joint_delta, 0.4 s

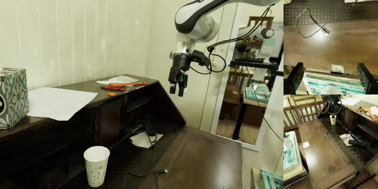R joints -4 -2 -21 -122 15 108 -22, 459 -140 295, -10 32 -94, -15 -94 -31, 88. Camera 282 568 495, 41 -86 -28, -88 -46 10

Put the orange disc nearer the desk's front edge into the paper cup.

R665757335799597436655500
